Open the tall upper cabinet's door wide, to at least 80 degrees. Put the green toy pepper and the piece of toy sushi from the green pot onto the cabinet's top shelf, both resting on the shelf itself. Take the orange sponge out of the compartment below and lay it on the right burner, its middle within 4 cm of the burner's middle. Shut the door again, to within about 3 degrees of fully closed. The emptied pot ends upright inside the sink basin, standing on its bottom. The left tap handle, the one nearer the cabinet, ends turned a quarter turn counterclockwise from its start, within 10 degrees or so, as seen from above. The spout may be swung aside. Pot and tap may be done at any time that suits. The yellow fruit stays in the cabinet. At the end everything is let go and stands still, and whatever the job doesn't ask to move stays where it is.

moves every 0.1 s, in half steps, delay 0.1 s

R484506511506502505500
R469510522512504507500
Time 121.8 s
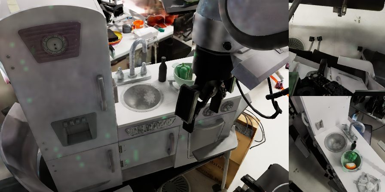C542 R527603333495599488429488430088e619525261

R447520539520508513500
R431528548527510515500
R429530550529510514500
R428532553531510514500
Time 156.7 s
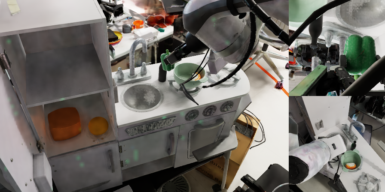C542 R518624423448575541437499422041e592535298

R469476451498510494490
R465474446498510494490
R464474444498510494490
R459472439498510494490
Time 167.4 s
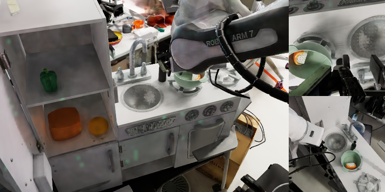C542 R523626407491594534402497481034e589532289

R531514568492502500500
R531516568490504501500
R537520575490504501500
R526514565492502502500
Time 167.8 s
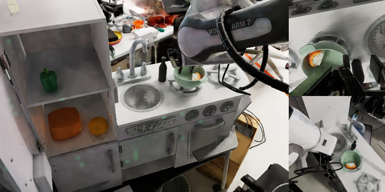C542 R532628414492595530401497485034e588534293

R527516569492502502500
R529518571490502503500
R538520578488502502500
R527516569492502502500
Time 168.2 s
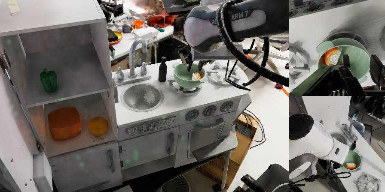C542 R540631421494596526401496489034e587536298

R527518571492502502500
R522518567492502502500
R519518565490500503500
R516516562493500504500
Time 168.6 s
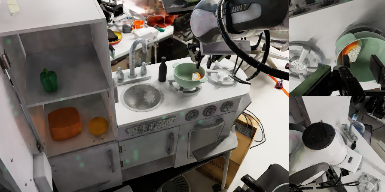C542 R549634428495597523400497493034e586539303

R511514557493498504500
R497510547495498504500
R492508542495496506500
R489508539497496505500
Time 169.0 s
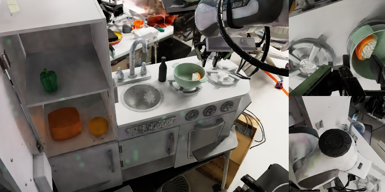C542 R554636432496598520400497496034e586542307

R488508537497496505500
R492508536497496505500
R492508536495496506500
R492508536495496506500
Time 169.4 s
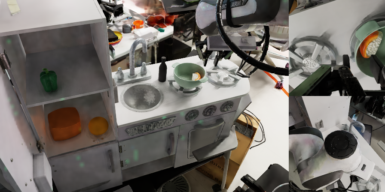C542 R556637434497598519400497497034e586544309

R492508536495496506500
R486506531497496505500
R481506529497496505500
R476504524500494506500
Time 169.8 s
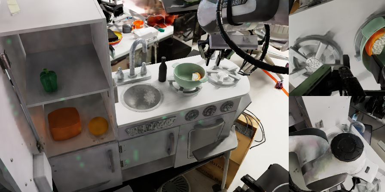C542 R558637436497598518400497498034e586545311

R475504522500494506500
R477502521500494506500
R478502523500494506500
R483502522499496504500
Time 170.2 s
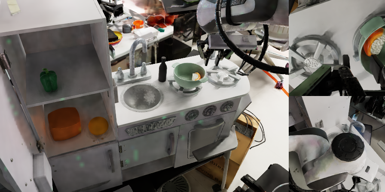C542 R557638437496598518400496497034e585545312

R487500519
R491496513
R495494506
R498494501
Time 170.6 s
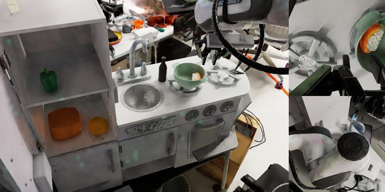C542 R555638439494598517400495495034e585547314

R499496498
R501498498
R503500495
R503500495
R503500495
R503500495
R501500496
R501500496
R501500496
R501500496
R501500496
R501500496
R501500496
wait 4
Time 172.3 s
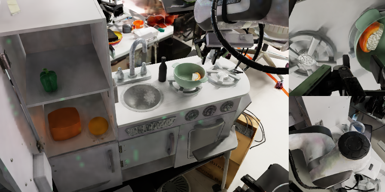C542 R555638439494598517400495495034e584548314

R500506500
R498518501502500501500
R497540503506500505500
R496560507506500507500
R496566514508500506500
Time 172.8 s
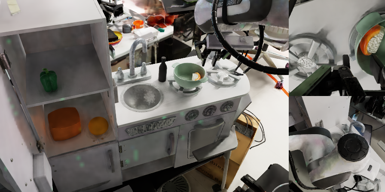C542 R555640438494598517400494496034e585548314

R497564520507498504500
R499552523507498502500
R497540526506498500500
R497526526
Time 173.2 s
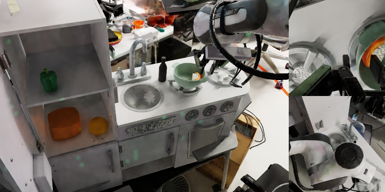C542 R555648438492598518400492496034e584548315

R497516526
R499512525504498501466
R499510525504498501466
R499510525504498501469
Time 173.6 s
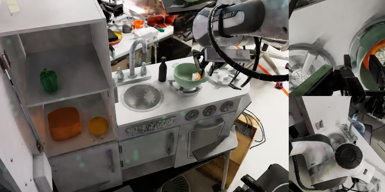C542 R555650438492598518400493496026e584549315

R499510525504498501479
R499510523504498501489
R497508520504498501495
R498508515
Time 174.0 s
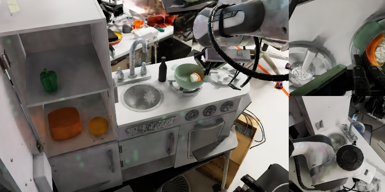C542 R555650439491598519400492495004e584550316

R497508509
R497506503
R498506501
R499506498
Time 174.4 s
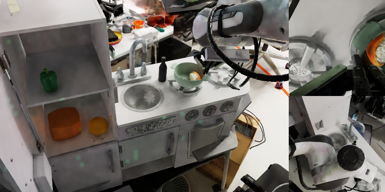C542 R555650441491597520400492495004e584551317

R499506498
R499494498499498498496
R499484498499494498496
R492464488499484498496
R485446477499478498496
R468444455498476499496
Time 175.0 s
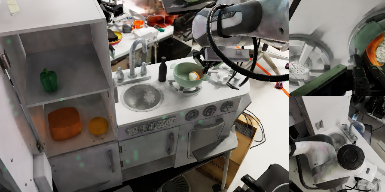C542 R554650441490597521401492490004e583551317

R454446430498476499496
R450452415495478497496
R443464406495478497496
R438472406495478497496
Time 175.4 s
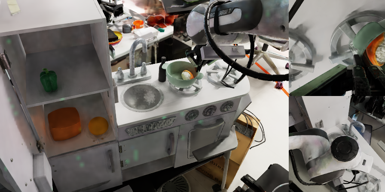C542 R545646438487597521402492480004e583549314

R446478416495480497496
R442484438496480495496
R437490458498480494496
R433492472498480494496
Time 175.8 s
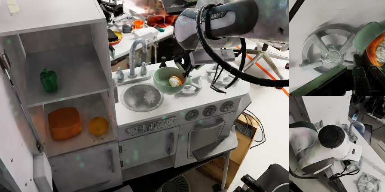C542 R533645429485597518405491470004e581547311

R428496490500480494496
R425500506500480494496
R421506515500480494496
R444502515498484492496
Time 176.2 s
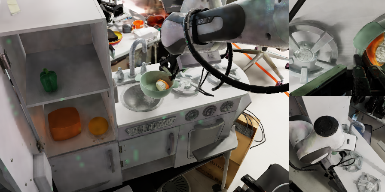C542 R521647427483597517408491461004e578550312

R453520518498488492496
R459534523498490492496
R465538523498492494496
R475546522496494495496
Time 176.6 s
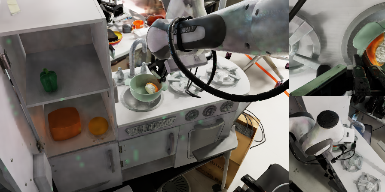C542 R512652430483597517411492456004e574557316

R485542519497496497496
R492536515
R495518512
R496510507
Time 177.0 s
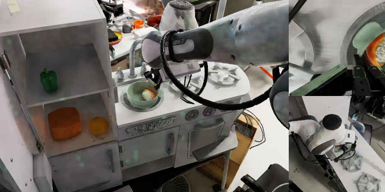C542 R509662432484598515411493454004e571564320

R495502506
R495500504
R494500502
R494498502
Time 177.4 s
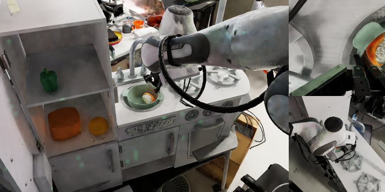C542 R509666432485598515411493454004e570566322

R496498501
R497496503
R499496502
R498496501
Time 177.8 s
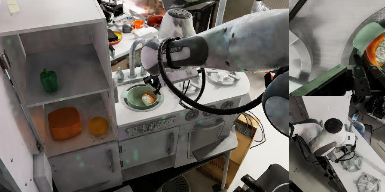C542 R509668433484598515411493454004e570567322

R500494500
R500494500
R500494500
R500494500
R502494499
R502494499
R502494499
R501494498
R501494498
R501494498
R501494498
R501494498
R501494498
R501494498
R501494498
R501494498
R501494498
R501496498
R501498498
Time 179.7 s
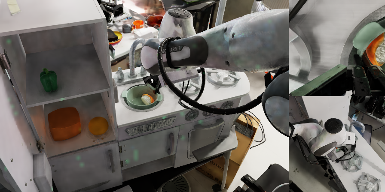C542 R508668433484597515412492454004e570567322

hold
R503500497
R503502497
R503502497
R503502497
R503502497499500498514
R503502497499500498508
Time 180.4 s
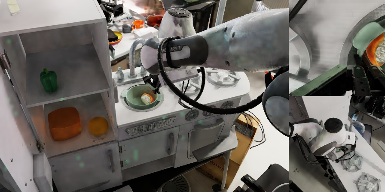C542 R508667433484597515412492454005e570567322

R503502497499500498507
R504502499
R506502498
R506502498
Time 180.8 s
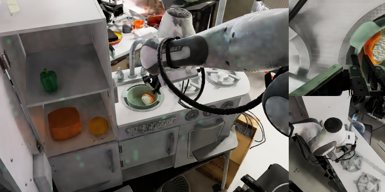C542 R508667433484597515412493453012e570567322

R503502497
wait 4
R502488499501504498500
R502478499505508494500
R499456498508514491500
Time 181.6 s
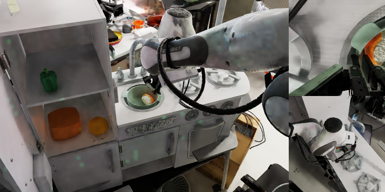C542 R509667433485598516412494454012e570567322

R494440495511518488500
R478448482513522488500
R466462469514522485500
R468482470512516490500
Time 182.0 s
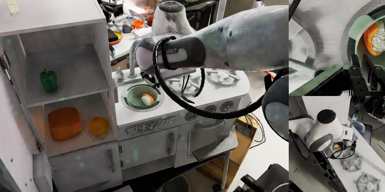C542 R508660432493597522408502462012e567564317

R468498470510514491500
R472504477508512493500
R475504485509512495500
R474502489507510496500
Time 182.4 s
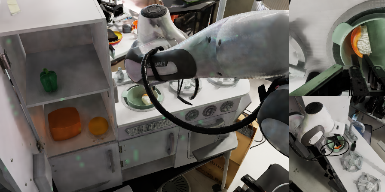C542 R504659427500596526405509469012e563563312

R474504491508508498500
R480504497506506498500
R481506499506506498500
R479508500506504498500
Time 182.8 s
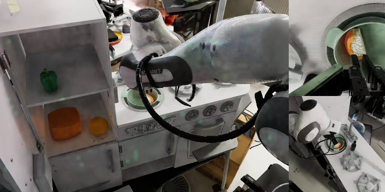C542 R502659424503596528404511473012e561563309

R476508497507504496500
R474510495507504496500
R477510499506504498540
R480510504504502499540
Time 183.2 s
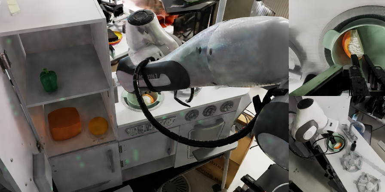C542 R500658423506595530404513475013e560563308

R486508508504500499540
R488508510502500499533
R488508510502500499524
R486508508502500499514
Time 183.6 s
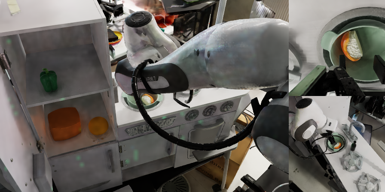C542 R500659423506595531404514476048e559563307

R486506508502500501505
R484504509
R486500508
R490500507
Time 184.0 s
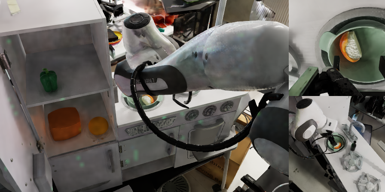C542 R499660423507595531404514476058e558564308

R495500506
hold
hold
hold
